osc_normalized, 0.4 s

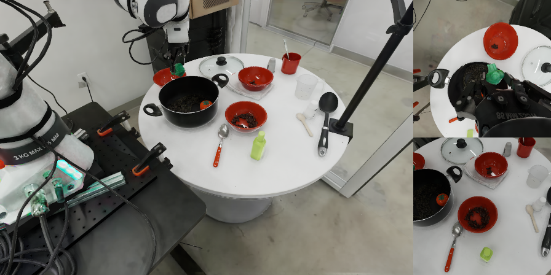R 509 167 176, 5 24 -97, 98 16 9, 56. Camera 54 -466 614, 45 48 -75, 70 -72 -4

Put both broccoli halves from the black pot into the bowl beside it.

[0.078, 0.280, -0.077, -0.105, 0.028, 0.001, 0.64]
